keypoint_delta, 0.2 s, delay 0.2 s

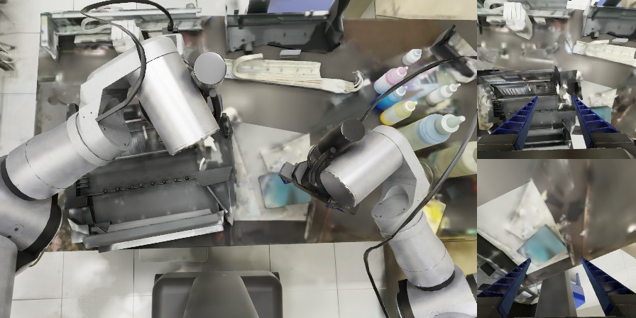R 210 772 48, -2 100 -2, 88 1 -47, 103. L -55 662 200, -2 96 28, 99 -2 13, 72. Camera 846, 7 99 15, 100 -7 0

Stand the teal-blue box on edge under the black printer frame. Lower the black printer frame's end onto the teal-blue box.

R500503514497498500470498460 L554520504482504482517503484
